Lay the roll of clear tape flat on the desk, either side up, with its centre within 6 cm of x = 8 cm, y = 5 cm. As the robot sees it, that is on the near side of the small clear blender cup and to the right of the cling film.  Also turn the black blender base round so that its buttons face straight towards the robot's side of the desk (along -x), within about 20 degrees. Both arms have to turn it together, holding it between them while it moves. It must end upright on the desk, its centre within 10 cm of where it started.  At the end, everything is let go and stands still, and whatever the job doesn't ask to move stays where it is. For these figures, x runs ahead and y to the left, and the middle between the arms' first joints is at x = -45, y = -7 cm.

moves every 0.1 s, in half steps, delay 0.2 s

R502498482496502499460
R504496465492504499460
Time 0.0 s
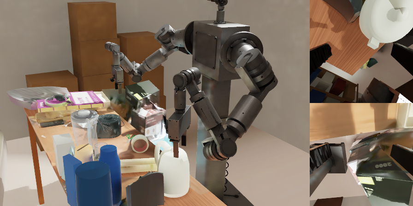C521 R435690816502600502466499594096e465673855 L525672562503600502537497593096e567660544

R510490427482508496478
R515486395475512493490e498508440
R515484378469514493500e502508435
R515482369467514492500
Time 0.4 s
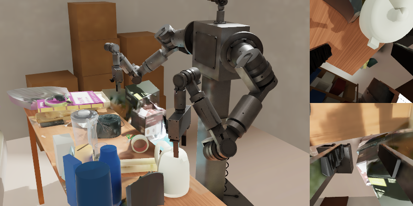C521 R436688805505600492471509595053e466675847 L525672562503600502537497593096e567660544

R519482364467514492500
R519482364467516492500
R525482367468520488500
R529484368471522485500e541514428
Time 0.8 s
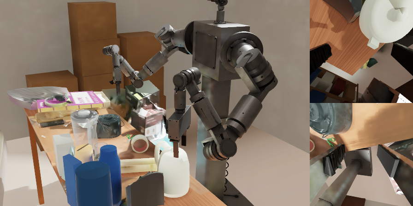C521 R440684772508593464485537592051e471678828 L525672562503600502537497593096e567660544

R542488373475532476500e553516425
R553492383479540469500
R561496401486548463500
R567500422495550456500
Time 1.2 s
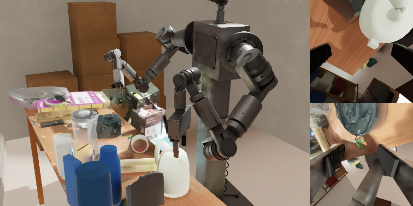C521 R446682748510584447511552585051e480681814 L525672562503600502537497593096e567660544

R567502426496550454500
R566502428495552456500
R568502429496552454500
R568502429496550454500
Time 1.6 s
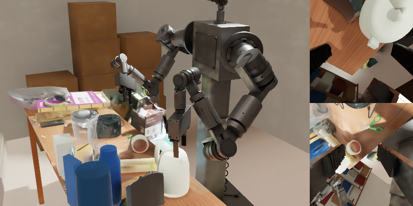C521 R460682731513577438558545568051e498683798 L525672562503600502537497593096e567660544

R568502429497550456500
R568502431497550454500
R563522427495544460500e598496489
R558542421495536466500e588504509
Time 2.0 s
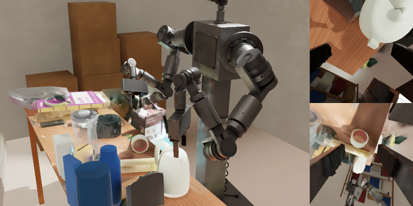C521 R474683715512571430591519535051e521682787 L525672562503600502537497593096e567660544

R542564432499520480500
R528574440501506492500
R520576445e505520532
R517576449e488526538
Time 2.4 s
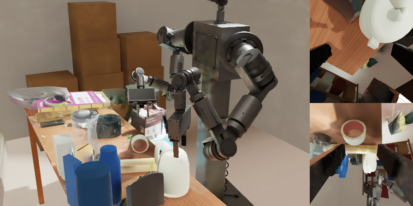C521 R483693700509567426599501513051e538682786 L525672562503600502537497593096e567660544

R510570461
R509556465
R506536477e485512518
R505520487e479516522
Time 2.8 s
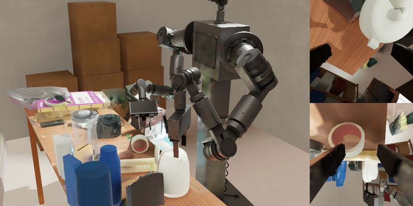C521 R486710688510567426599500513051e538685791 L525672562503600502537497593096e567660544

R499510496
hold
hold
hold
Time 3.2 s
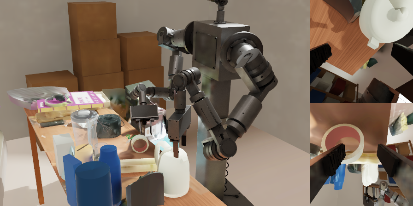C521 R487712687510567427599500513051e536687793 L525672562503600502537497593096e567660544

R502506494
R502512490
R506524479
R507534469497500501500e485508512
R508534467e479508511
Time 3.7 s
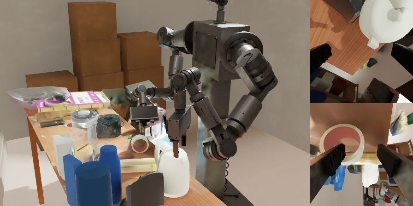C521 R487715685510567427599500513051e536687793 L525672562503600502537497593096e567660544

R505536470
R504526472
R504520476
R504514482e482502502
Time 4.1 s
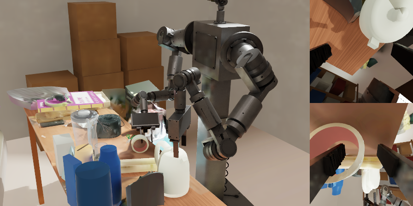C521 R488722678510566426599500513051e533687794 L525672562503600502537497593096e567660544

R502508490e480506508
R499504497502500501460
R500500500500500500460
R500500500500500500473
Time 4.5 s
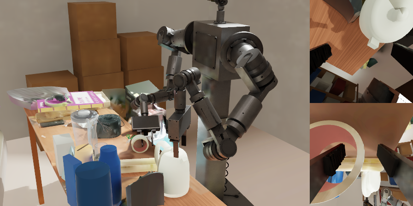C521 R489725674510567426599500513039e531687793 L525672562503600502537497593096e567660544

R500502500500500500485
R500500500500500500486
R500500500500500500486
R498500499500500500486
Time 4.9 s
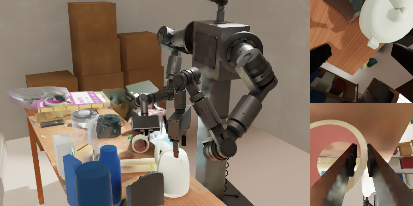C521 R489724674510566426599500513014e531687793 L525672562503600502537497593096e567660544

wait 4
R500490500
R500480500
R496468499502494507490
R492460499505486515490
R482476498509474529490e439496493
R474496497512464538490e424494494
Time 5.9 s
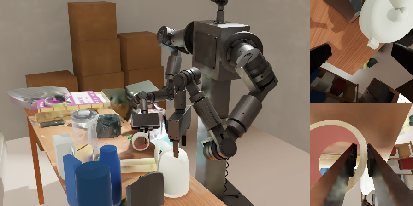C521 R489720675510568427599503517014e528687792 L525672562503600502537497593096e567660544

R470504500515462542490
R471502498513462541490
R471502498513462541490
R471500498513464541490
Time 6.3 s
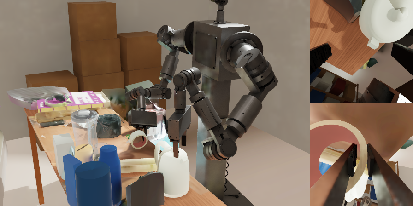C521 R484719674508577437586527543014e515685790 L525672562503600502537497593096e567660544

R470500495513462541490
R469500493513462541490
R465500490515462542490
R465498490515462542490
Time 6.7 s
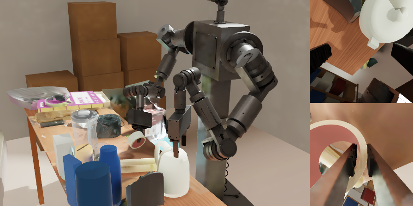C521 R478719674500584446558544568014e505681786 L525672562503600502537497593096e567660544

R465498490513462541490
R465498490513462541490
R466498488513462541490
R466500488515462542490
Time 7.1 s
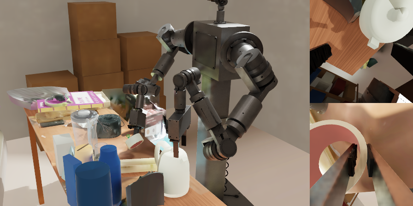C521 R470720672487588453520548585014e497676783 L525672562503600502537497593096e567660544

R468502484515462540490
R470502478514462539490
R471502479513462541490
R474504478513462541490
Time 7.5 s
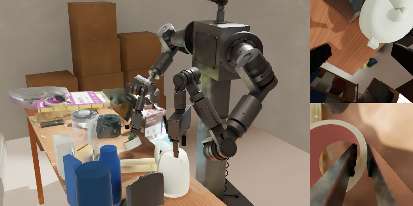C521 R463720669473586457480539590014e492672780 L525672562503600502537497593096e567660544

R472506477513462541490
R472504477515462542490
R477504481513468535490
R482502485509474527490
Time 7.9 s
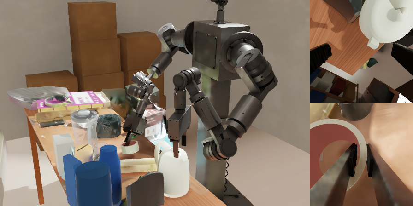C521 R457721664460580456445518582013e489669778 L525672562503600502537497593096e567660544

R486502491507484517490
R491502495505490510490e515508499
R497500497502494505490e517510500
hold
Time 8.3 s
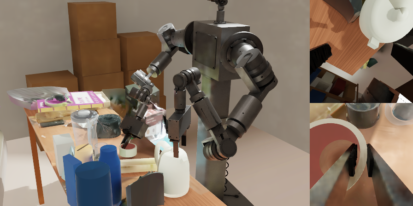C521 R453722661453575453430501572013e487668777 L525672562503600502537497593096e567660544

hold
hold
R501504498498500499490
R501510498
R499522502498502495490
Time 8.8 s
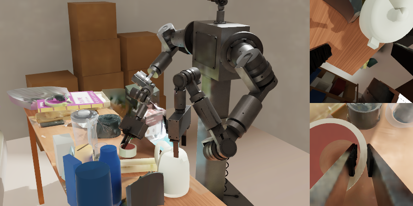C521 R453722661453575453429500570013e489669778 L525672562503600502537497593096e567660544

R500528500497500490490
R500524500
R499516502
R501510503
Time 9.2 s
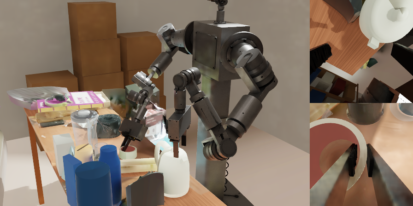C521 R453726660456576451429504570013e490670778 L525672562503600502537497593096e567660544

R501506503
R501506503500502500527
R501504503500502500527
R500502500500500500512
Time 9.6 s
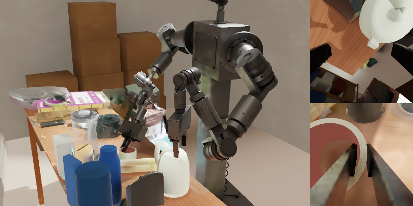C521 R453728660456576451429505570020e490670779 L525672562503600502537497593096e567660544

hold
hold
hold
hold
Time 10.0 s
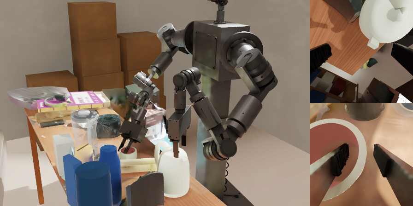C521 R453728661456576452429505571039e490671779 L525672562503600502537497593096e567660544

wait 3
R502494501 L488494509501498504460
R503488503 L477486517501496509460
R504478506 L452472534501494520460e483474489
R507470509 L429460549503490527460e474466490
R509464510 L423456555502488530475
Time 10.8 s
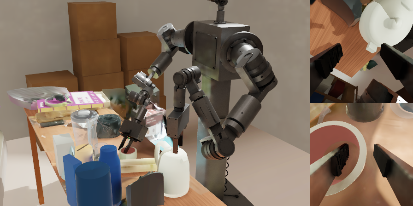C521 R454726661456576452429504571039e490671779 L521670565497600503535499593051e565659545

R509462510 L413452564501490532490
R507456515501502498500 L414462577502490530500
R505450521501504496500 L418474591502490530500
R500442530505510491536 L426492603502492524500
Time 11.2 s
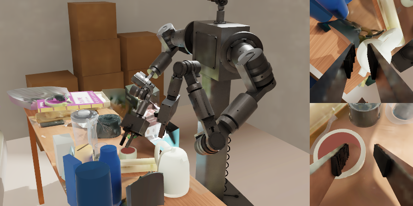C521 R456717664456576452430505571039e488670780 L501660580471596503525505597018e555655550

R496438539507514486536 L432506611501494520500
R496436541505514485512e496486488 L439514614502496518500
R493436542507514486500e497484486 L443520616503496516500
R494438545508516484500 L442522617501494515500e474524590
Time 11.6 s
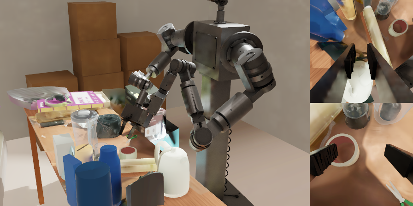C521 R456706671459582459436506577075e485668779 L487659601456590502519508598017e547657562

R490438545507516486500 L445522616501494515500e477524594
R483446551508516484500 L446526619501496515500
R480452556508518484500 L449530616502496513500
R474462561508520484500e489486496 L455536611502496513500
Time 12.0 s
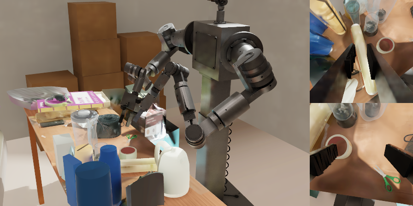C521 R454693682465589470447508584075e483663776 L474664626445583500514509599017e542661580

R469470561509518482500e490488498 L461542607500496513500
R468480565509518482500 L464550606500496513500e510524578
R463486567508518484500 L469554604502496511500e515526576
R460492569508518484500 L476560600503496510500
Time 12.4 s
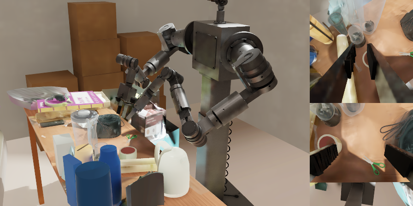C521 R449686696474595481460508591075e479660776 L464672650436577499509509599017e540664595

R459496566508516484500 L479562592500496511500
R460498569508516484500e480494514 L481566593498496510500
R460498569508518484500e483494513 L484568590499498508500
R463500565508518484500 L484568590501498509500
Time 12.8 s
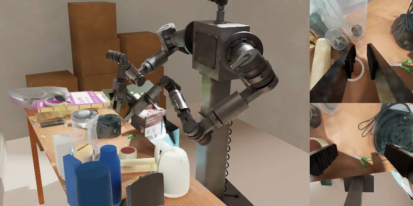C521 R440684711484598490473506596075e472657780 L458685671429571497505509600017e544668610

R459498566508516484500 L484568590501496509500
R464514553507514488500 L485566588501496509500
R469530540505510491500 L486564586501496509500
R477534528505506493500 L488554574499498508500
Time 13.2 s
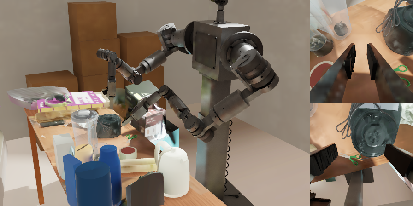C521 R431685726496600498487502599075e467656784 L453701693424565496501508600017e547669626

R485532518504504495500 L490544562500498506500
R491522512e511510500 L493530542
R494512506e512508496 L497516525499500502500e494484523
R500506500 L498508512e492488505
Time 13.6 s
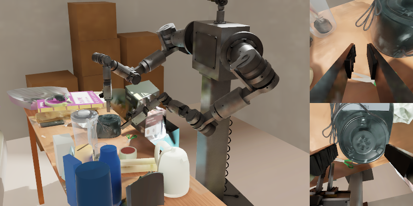C521 R428691731500600501490499600075e465657787 L451711705421561495499508600017e550667638

hold
hold
hold
R499506502 L496500501
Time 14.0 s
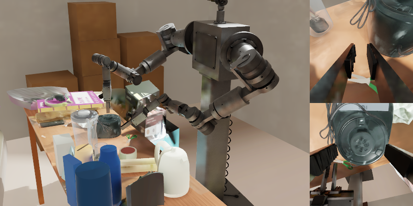C521 R427692731500600501490499600075e467658786 L450712708421561495499508600017e549665641

R499512502 L492504504
R500524500498502499500 L482508508
R502536501 L472512511503498499500
R501542503 L469512514
R501544503 L469512514e487466531
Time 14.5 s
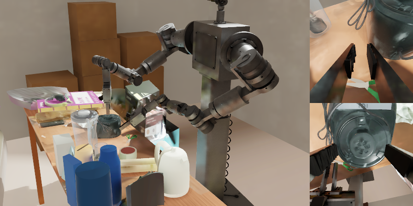C521 R427696731500600500491500600075e468660787 L447714709421561495499508600017e548663643

R501532503 L478506513e485470522
R501520503 L486496510
R500512500e513508494 L494498506
R500506500e513504492 L497500503
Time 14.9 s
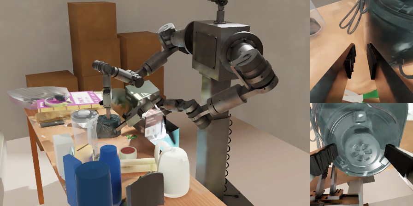C521 R427704731500600500491500600075e470663789 L442716712421561495499507600017e547658649

R503502499500502500460
R502500501500502500460
R500500500500500500460
R500500500500500500460
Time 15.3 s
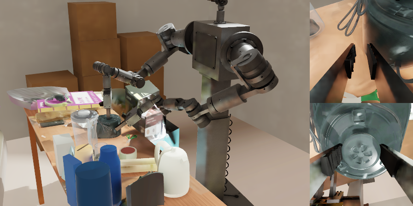C521 R427705732500600500492500600054e471664788 L441716712421561495499507600017e547657650

R501500498500500500460
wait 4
L497500501
L497500503
L499498504
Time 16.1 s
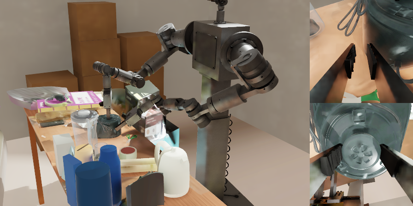C521 R427705731500600500492500600055e471664788 L441716712421561495499507600017e547657650

L496500505
L496500505
L500500500
L500500500
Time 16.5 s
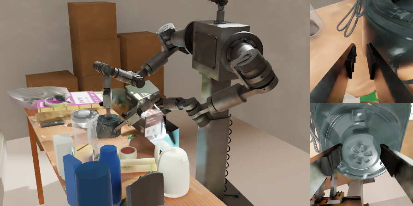C521 R427705732500600500492500600055e471664788 L441715713421561494498507600016e547656652

L495502502
hold
L497500503
R500498500500496500490 L494498506
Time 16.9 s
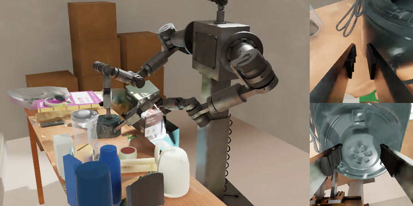C521 R427705731500600500492500600055e471664788 L441715713421561495499507600016e547656652

R501498498500500500490 L496496501498504499500
R500500500500500500490 L500500500500500500500
L500500500500500500500
L495504502
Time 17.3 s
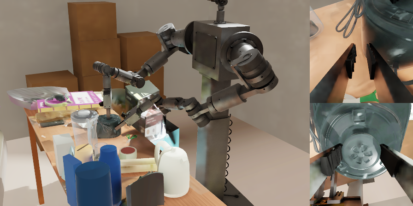C521 R427705731500600500491500600055e471664788 L441715713421561495499507600016e547656651

L498500499
L498504510
L503502510
L501500504
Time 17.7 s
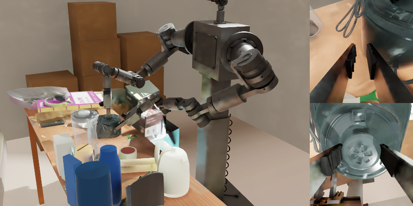C521 R427705731500600500491500600055e471664788 L441715713421561495499507600016e546656651

L502502501
L497506503e504496512
hold
hold
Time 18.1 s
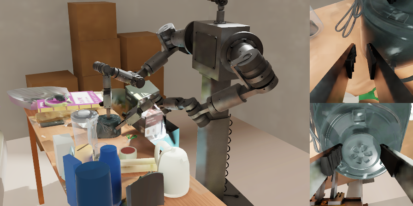C521 R427705731500600500491500600055e471664788 L441715714421561495499507600016e547656651

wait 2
L502502501511492500500
L503504503521484501500
L503504503525480501500
L501502503529476502500
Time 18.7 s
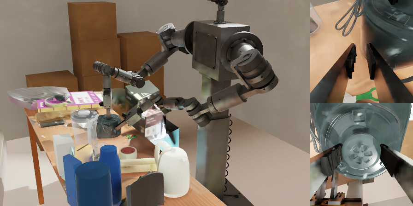C521 R427705732500600500491500600055e471664788 L442715714421561495495501600016e547656652

L501500504523482502500
L500500506515490501500e489490500
L498500506506494500500e487486500
L497496503
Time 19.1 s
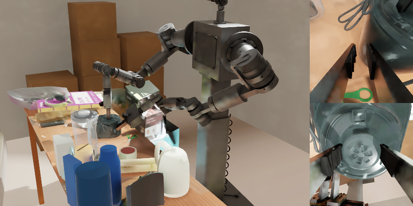C521 R427705732500600500491500600055e471664788 L442716715421562495480483597016e549656653

L500500500
L500500500
L497506490
L501502492
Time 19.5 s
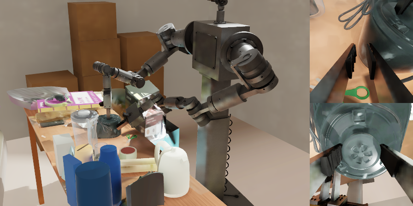C521 R427705731500600500491500600055e471664788 L442715715421562494479481596016e547656653

L499502496e499502496
hold
hold
R501500496500506500490 L498500495500502500500
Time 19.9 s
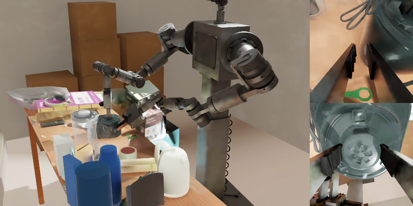C521 R427705731500600500491500600055e471664788 L442716714421562494479481596016e547657651

R503500492500512500490 L496500488500506500500
R503500486500516500490 L493500478497510501500
R504498482500520500490 L491500473494512504500
R500500500500500500490 L500500500500500500500
R500500500500500500490 L500500500500500500500
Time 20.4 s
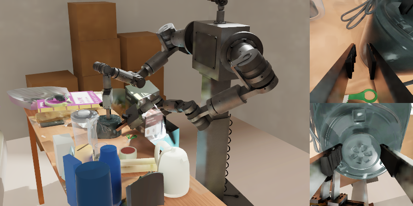C521 R428705730501600500500500600055e472663787 L441715711421561498484482597016e545659645

R499500502500506500490 L499498497
L498502493
hold
hold
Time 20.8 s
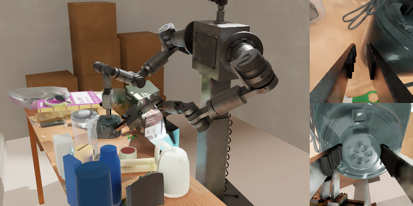C521 R428705729501600500502500600055e472663786 L441715710420560499486483597016e545659643

hold
L498500499
L496498499498500499500
L495498496
L494498498497500501500
L496498499
L496498499497498501500
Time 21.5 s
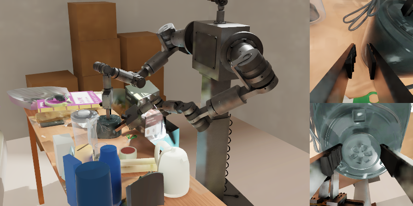C521 R428705730501600500502500600055e472663786 L440715710420560498486484598016e544659643

L495498496e488484504
L496498499498500499500e485484499
L493496495
L494498498497500501500
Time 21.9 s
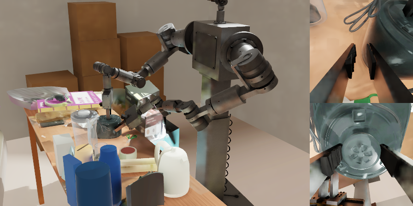C521 R428705730501600500502500600055e472663786 L440715709420560496485486598016e543657644

L496498499496498501500
L498498499
L498498499e490490498
L496498499e490488498
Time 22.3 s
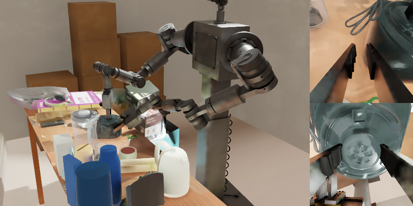C521 R428705730501600500502500600055e472663786 L439715709420560495484488598016e543656645

L492496497497500501500
L494498498
L496498499498500499500
L494498498497498501500
